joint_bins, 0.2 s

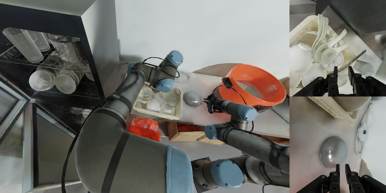R joints -94 -84 -151 9 89 -91, 431 -464 160, 71 -3 -71, 71 -4 71, 16. L joints -118 -113 -85 -60 108 -137, 588 -58 229, 33 21 -92, 87 32 38, 27. Camera 88 148 838, 53 -20 -82, -20 -97 10

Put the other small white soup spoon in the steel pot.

128 128 128 128 128 128 46 121 108 150 101 131 145 78
